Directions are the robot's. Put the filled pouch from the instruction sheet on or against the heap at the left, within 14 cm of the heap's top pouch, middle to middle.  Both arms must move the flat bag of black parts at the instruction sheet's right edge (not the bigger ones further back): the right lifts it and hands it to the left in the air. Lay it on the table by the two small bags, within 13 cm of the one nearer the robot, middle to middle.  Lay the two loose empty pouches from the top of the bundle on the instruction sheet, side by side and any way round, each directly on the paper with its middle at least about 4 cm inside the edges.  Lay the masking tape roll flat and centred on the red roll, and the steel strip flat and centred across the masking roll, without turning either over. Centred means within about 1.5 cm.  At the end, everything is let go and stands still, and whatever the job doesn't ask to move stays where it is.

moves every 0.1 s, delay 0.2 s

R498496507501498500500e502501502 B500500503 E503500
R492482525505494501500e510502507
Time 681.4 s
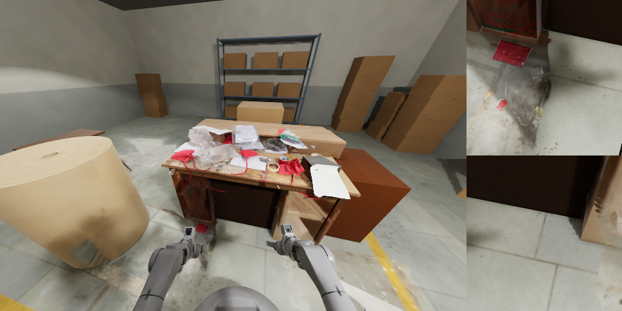C532 R566712350500586550600500500119e555610232 L449715347500587549600499502119e439609230 E500533

R482461549510488502500e520503515
R472439568514482502500e531503524
R463422575516476501500e540501532
R456411571517470500500e548497539
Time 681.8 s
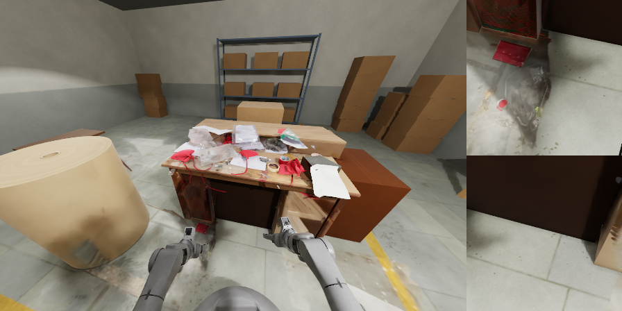C532 R560703362491582557599502512119e561610235 L449715347500587549600499502119e439609230 E500533

R452407557516466498500e554491544
R454410537513464495500e559483546
R461419514509463492500e561475547
R474432493506464490500e562466544
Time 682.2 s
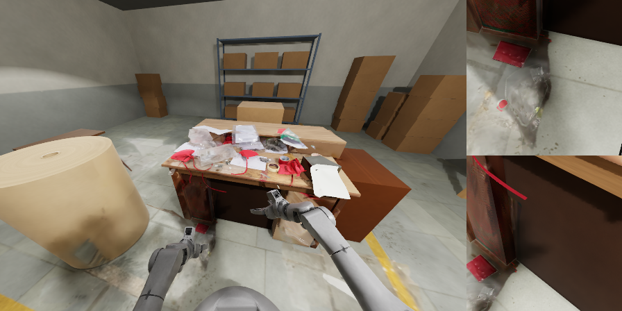C532 R539670384463569562585497553119e579608249 L449715347500587550600499502119e439609230 E500533

R492448476502466487500e561458538
R512463462498469484500e558451532
R530472456494473483500e553447525
R543479452492478483500e546447517
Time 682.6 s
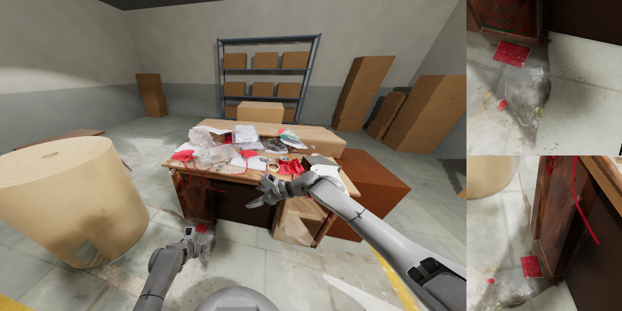C532 R527647376445573540546486588119e602595264 L449715347500587550600499502119e439609230 E500533

R551481454491483484500e540449509
R552484456490487486500e533454503
R548485464491492489500e525461499
R537487473494495492500e518471497
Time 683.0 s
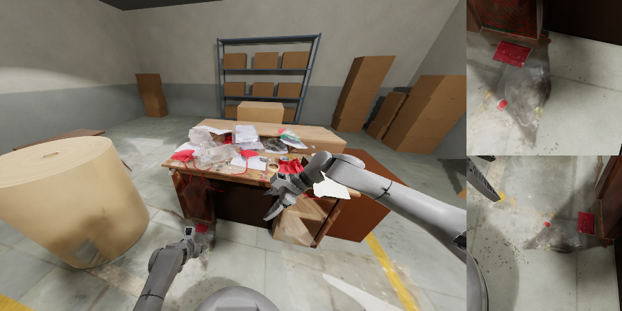C532 R542641355454588513515493599119e619576271 L449715347500587550600499502119e439609230 E500533

R523492483496497495500e510482497
R510496493498499498500e504492499
R502498499
hold
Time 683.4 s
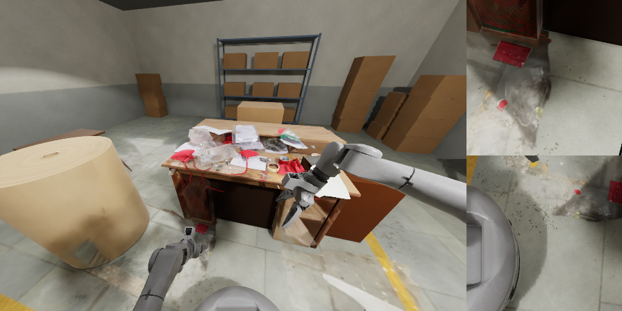C532 R555637345463593503508500600119e625566270 L449715347500587550600499502119e439609230 E500533

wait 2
L498498503e497500501
L493489511502502500500e489499502
L487474524506504499500e478496504
L484459534508506498500e467493506
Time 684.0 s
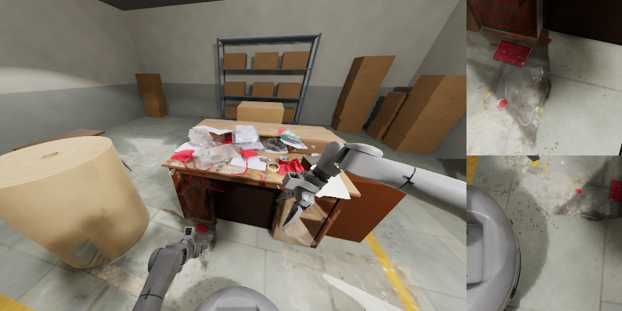C532 R555637345463593503508501600119e625566270 L448715348500587550600499501119e438609230 E500533

L482446541510509499500e458489510
L485434544511512499500e452484513
L493424541511515499500e448478515
L503417534511518500500e445472517
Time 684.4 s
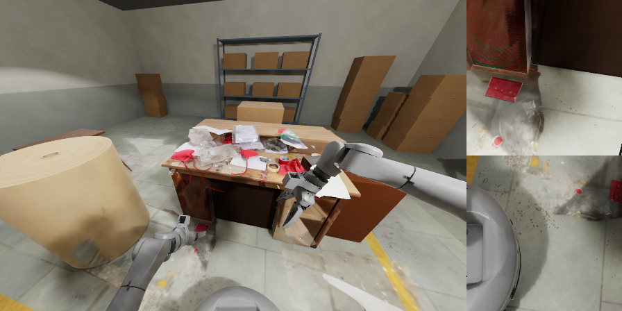C532 R555637345463593503508500600119e625566270 L445701359507581557600496493119e428607232 E500533

L515416523509522501500e445465518
L525420509507524502500e448459519
L532426495505525503500e452454519
L536436480503525503500e457451517
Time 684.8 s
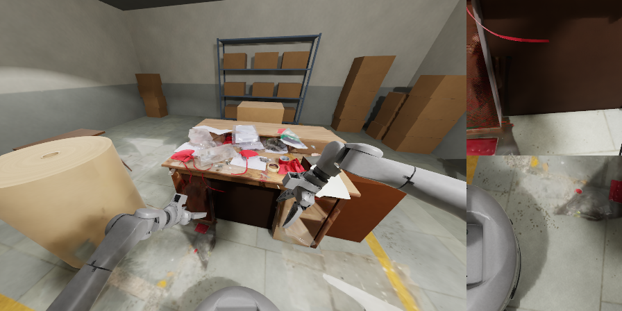C532 R555637345463593503508501600119e625566270 L450666372528572564593496464119e405594239 E500533

L536448469500524504500e464451516
L533462460498523506500e471453514
L527473457497521506500e477456512
L520482459497517505500e483462508
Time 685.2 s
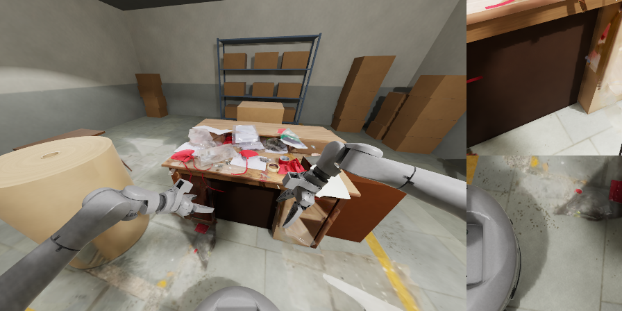C532 R555637345463593503508501600119e625566270 L466642362547571552575499434119e389577245 E500533

L512489467497512504500e489471506
L506495479498507503500e494482504
L501498491499503502500e498492502
L500499499
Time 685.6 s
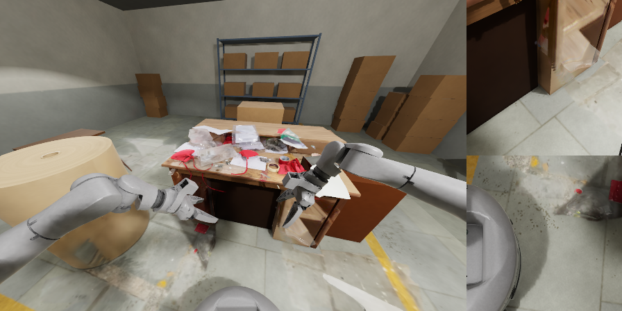C532 R555637345463593503508501600119e625566270 L474635348553576538560499420119e383564248 E500533

L500499501
hold
hold
B505501498
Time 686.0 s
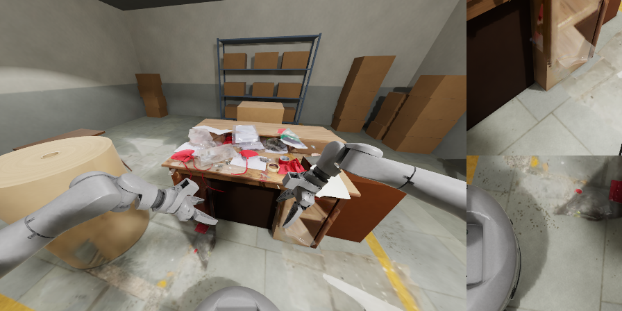C532 R555637345463593503508501600119e625566270 L475635346552577537558500419119e382562249 E500533

B510501496
B515502495
B519502494
B521503494
B521503493
B522504493
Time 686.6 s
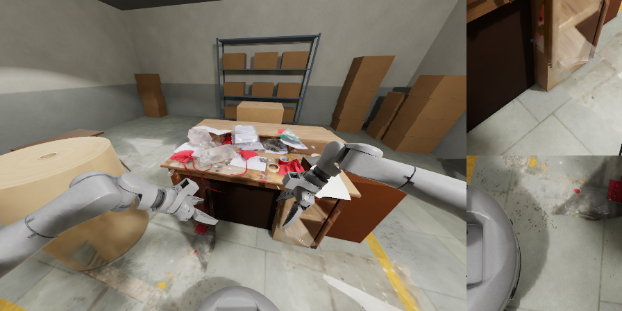C532 R555637345463593503508501600119e625566270 L475635347552577537558500419119e382562250 E500533

B522504493
B522504493
B522504493
B522504493
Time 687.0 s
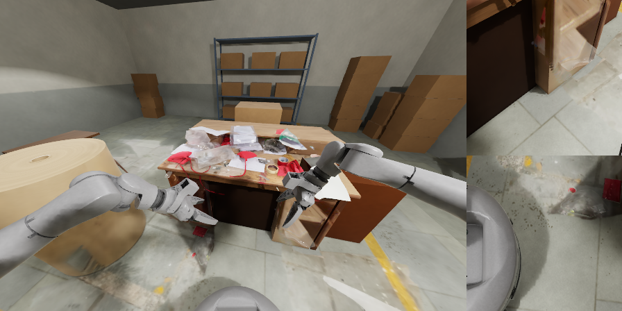C532 R555635346463593503509501600119e625564271 L474633348553577537558500418119e381560252 E500533

B521504493
B521504494
B521504494
B522504493
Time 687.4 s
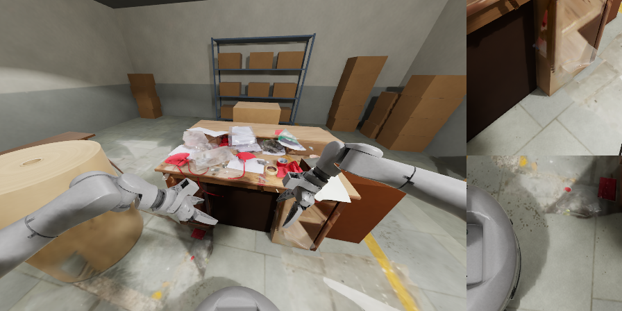C532 R555636345463593503509501600119e625565270 L474634347552577537558500419119e382562250 E500533

B522504493
B522504493
B522504493
B522504493
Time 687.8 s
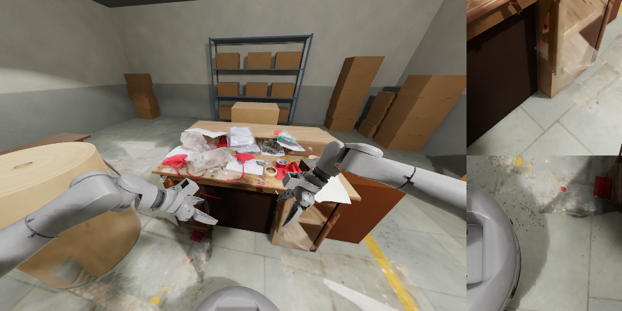C531 R555634346463593503508501600119e625563271 L474632348552577537558500419119e382559250 E500533

B522504493
B522504493
B522505494
B522505494
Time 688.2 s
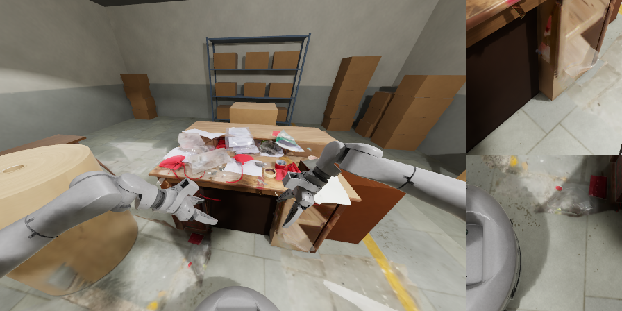C532 R555637346463593503509501600119e625566271 L475635348552577537558500419119e382562251 E500533

B522505493
B522504493
B521504493
B521504493
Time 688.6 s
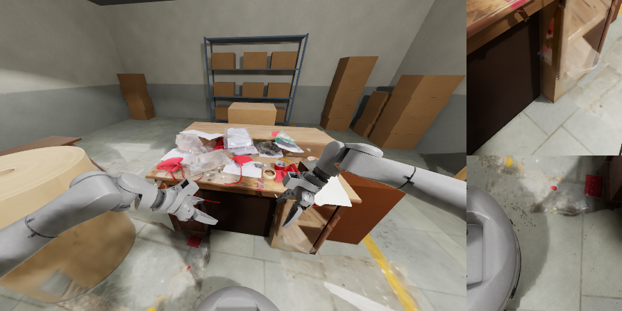C532 R554637345463593503509501600119e624565270 L474635347552577537558500419119e381562250 E500533

B521504493
B522504493
B522504493
B522504493
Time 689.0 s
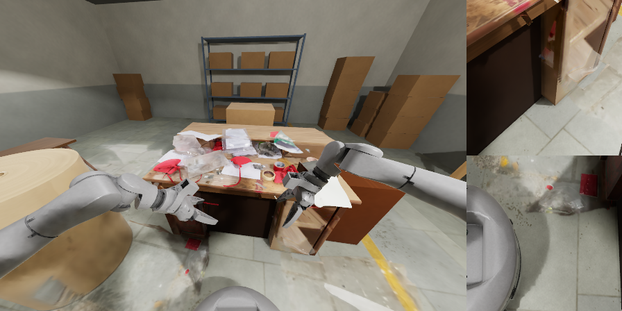C532 R552637347463593502508501600119e622566272 L471635348552577537559500419119e379562250 E500533

B522504494
B522504494
B522504493
B522504493
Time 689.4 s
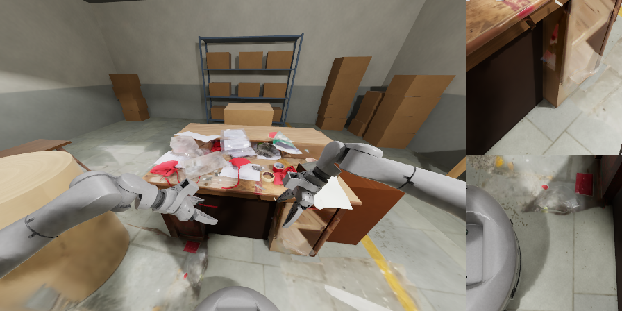C531 R549633344463593503509501600119e619562268 L469631346553577537558500418119e376559249 E500533

B522504493
B521504493
B521504493
B521505493
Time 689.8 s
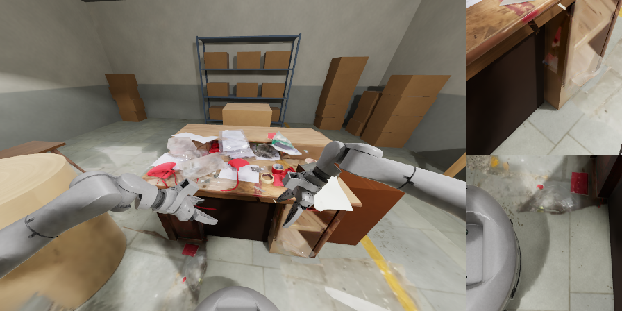C532 R551637344463593502508501600119e622566270 L470636345552577538559500419119e379563247 E500533

B521505493
B522505494
B522504494
B522504493
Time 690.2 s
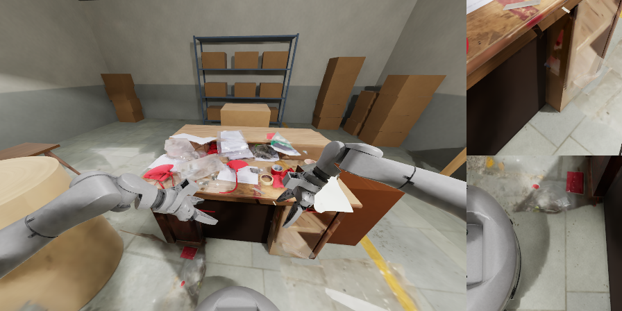C532 R552632344463593503509501600119e622561269 L471630346552577537558500418119e378558249 E500533

B522504493
B522504493
B522504493
B522504493
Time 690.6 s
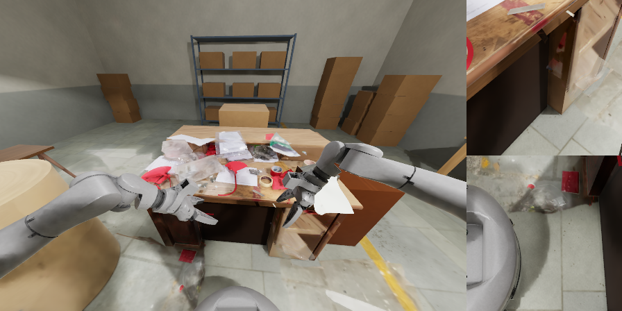C532 R554636344463593503508501600119e624565269 L474635346552577537558500419119e381562249 E500533

B522504493
B521503493
B521503494
B521503494
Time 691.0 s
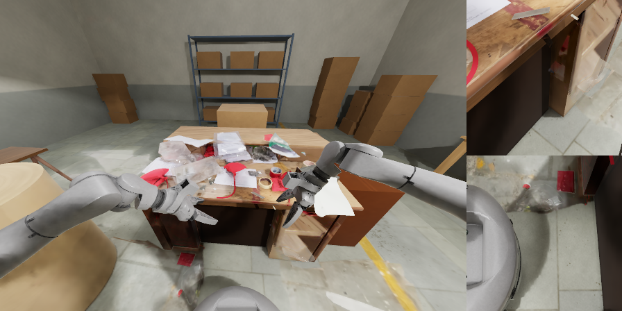C532 R555636346463593503509501600119e625565271 L475634348553577537558500418119e382562251 E500533

B522503493
B522503493
B522503493
B522502493
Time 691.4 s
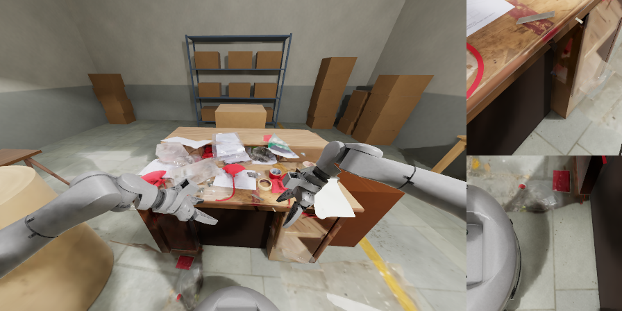C532 R554637346463593503509501600119e624566271 L474635348552577537558500418119e381562251 E500533

B522502494
B522502494
B522502493
B522502493
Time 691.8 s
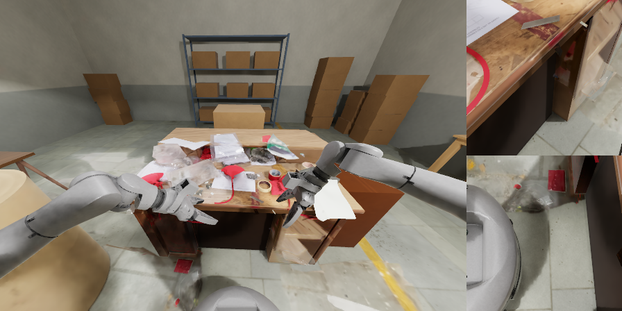C531 R553634347463593502506501600119e625562274 L473632347552577538560500420119e382559248 E500533

B522501493
B522501493
B522501493
B522501493
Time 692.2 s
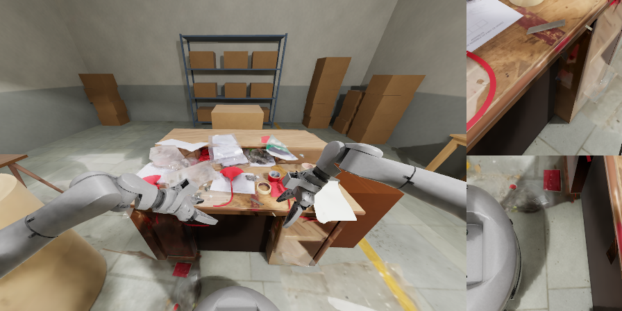C531 R554637351463593503509501600119e624565276 L473635353552577537558500419119e381562256 E500533

B522501493
B522501493
B522501494
B522501494
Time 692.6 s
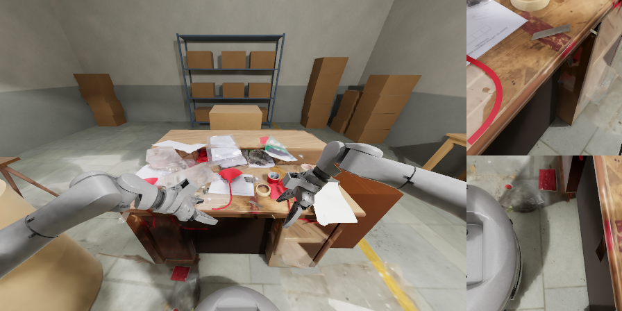C531 R551637346463593503509501600119e620566270 L470635348553577537558500418119e377562251 E500533

B522501493
B522501493
B523501493
B523501493
